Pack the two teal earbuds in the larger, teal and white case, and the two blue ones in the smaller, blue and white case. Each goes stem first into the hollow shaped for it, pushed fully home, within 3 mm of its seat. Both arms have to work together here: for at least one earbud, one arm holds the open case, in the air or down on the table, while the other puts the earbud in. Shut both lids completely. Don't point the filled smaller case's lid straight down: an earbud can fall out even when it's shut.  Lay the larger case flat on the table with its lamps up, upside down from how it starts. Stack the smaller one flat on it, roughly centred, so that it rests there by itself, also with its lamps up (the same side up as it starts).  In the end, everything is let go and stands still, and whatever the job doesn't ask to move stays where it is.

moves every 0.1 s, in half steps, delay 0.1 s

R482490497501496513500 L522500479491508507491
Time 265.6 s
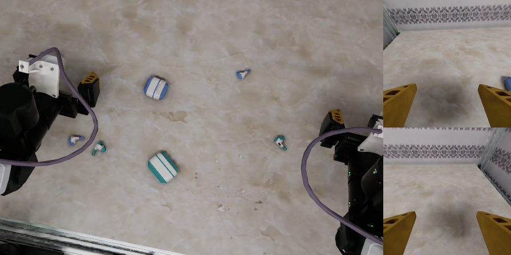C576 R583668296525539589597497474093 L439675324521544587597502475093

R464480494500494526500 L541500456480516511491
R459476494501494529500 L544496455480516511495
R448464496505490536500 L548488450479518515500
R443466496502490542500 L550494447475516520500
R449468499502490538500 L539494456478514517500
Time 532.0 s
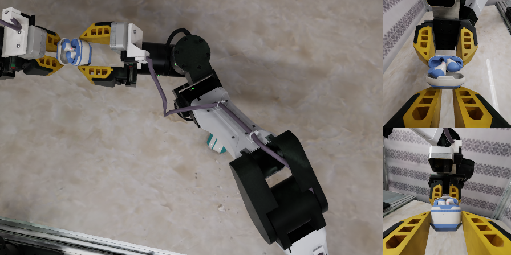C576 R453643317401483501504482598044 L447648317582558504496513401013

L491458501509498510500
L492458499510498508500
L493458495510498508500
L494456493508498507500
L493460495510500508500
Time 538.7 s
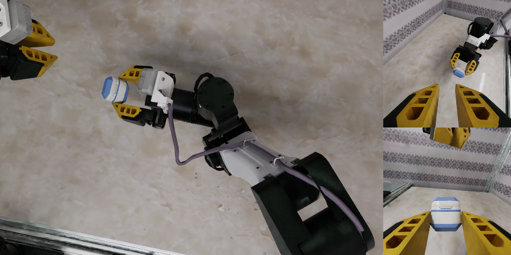C576 R467658306403500523522489597044 L449630312579558518526495404021

R516452509513508505490 L511516509465450497500
R516452509511508504490 L511518511465450497500
R513454505511506504490 L510516513464450498500
R509464504509504504490 L509516515466450499500
R503482499 L510518513466448499500
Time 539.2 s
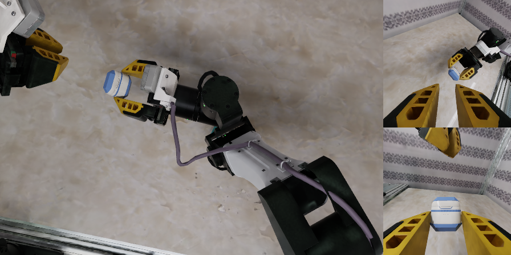C576 R468653307403498526526485595044 L452631311574562526551474418021

R501500498 L509520510466448499500
R501508498 L508518512466448499500
R498504499 L507518514468446500500
L507518516468446500500
L506518513468446500500
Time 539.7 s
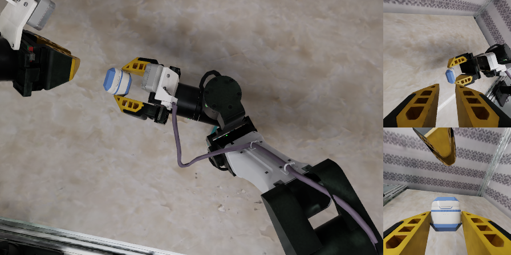C576 R469651307404497527527484595044 L456632309567568531570457443021

R498504499 L505516515470446501500
R498504499 L505514515470446501500
R498504499 L506510513471446501500
R498504499 L505506515471446501500
R498504499 L505502515471446501500
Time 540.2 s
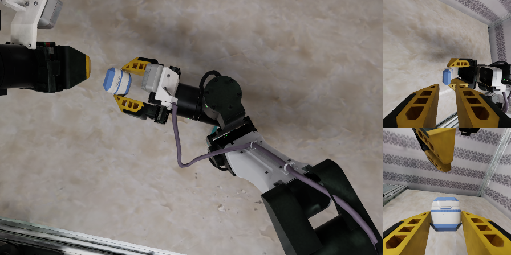C576 R469651307404496527527483595044 L459634308558575533582448476021

R498504499 L503504514470446501500
R500504500 L504512512466446504500
R500504500 L504522510462446504500
R498504499 L504526510462446504500
R500504500 L503528508461446506500
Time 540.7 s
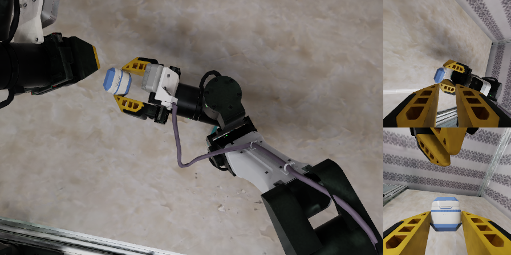C576 R469651307404496527527483595044 L463632307550579535582444509021

R500504500 L503526508461446506500
R500504500 L505526509463448507500
R498504499 L504526506463448507500
L503528503461448506500
R500504500 L503528503461448506500
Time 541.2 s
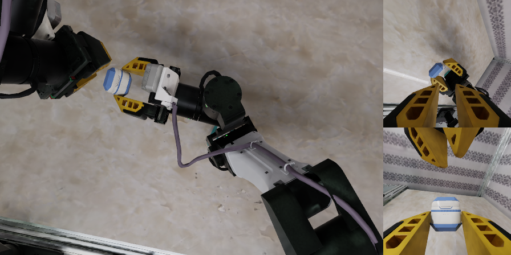C576 R469651307404496527527483595044 L466632306543585529573448544021

R500504500 L503530503460448508500
L504530501460448508500
R500504500 L504530500459448510500
L503530497459448510500
L503532497459450510500
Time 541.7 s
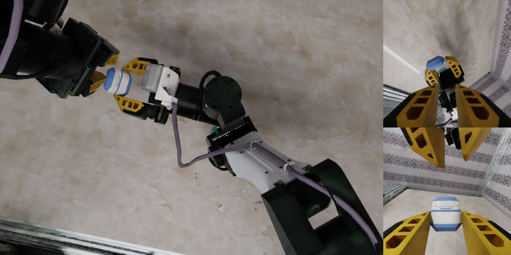C576 R469651307404496527527483595044 L469633306538590521555459573021

L504536495459450510500
L505542493458450509500
L504548495466462510500
L503552497477476510500
L503550499485486511500
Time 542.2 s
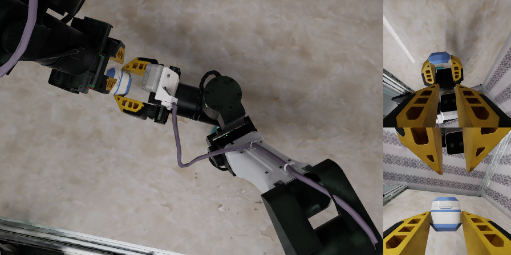C576 R469651307404496527527483595044 L472635306534593514532475591021

L502550501487492510500
L501556503489496511500
L500560504489496511500
L503560508491498511500
L504556510494498509500
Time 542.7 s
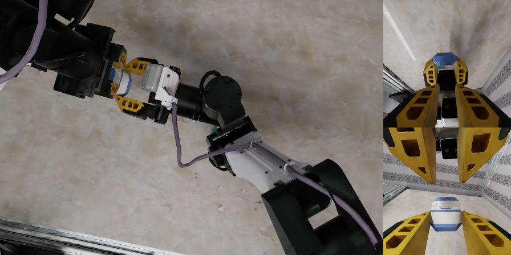C576 R469651307404496527527483595044 L472638304533594511528479594021

L504550512494498509500
L502546512494500509500
L502540512496500509500
L502538512496500509500
L500540511496500509500
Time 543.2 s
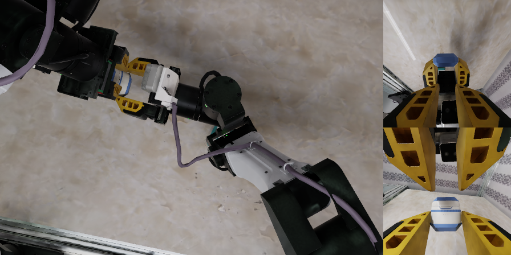C576 R469651307404497527527484595044 L473639304533594510528480594021

L499536508495500507500
L498524506498500506500
L497508503
L497500503
hold
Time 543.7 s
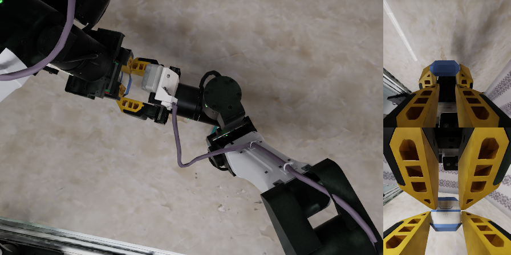C576 R469651307404497527527484595044 L473644305530595508528483594021

hold
hold
hold
L492508499498498499500
L486516498496498499500
L483518500
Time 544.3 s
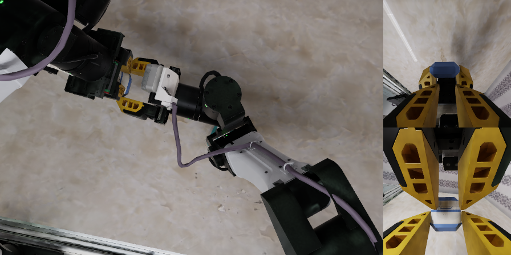C576 R469651307404497527527484595044 L473645305529595508528484594021

L488508502499498497500
L491496507
L491492507
L487490506
L483488506
